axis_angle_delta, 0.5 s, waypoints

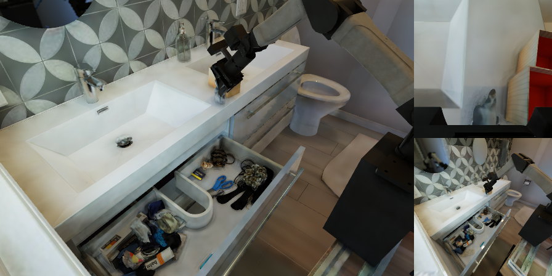R 594 -35 51, 61 10 -78, 17 -98 0, 37. Camera -7 565 535, 58 -50 -64, -65 -76 0

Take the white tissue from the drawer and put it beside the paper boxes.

position: -0.1 0.0 0.0; rotation: 0.65 0.76 -0.01 0.5; gripper: 3.2
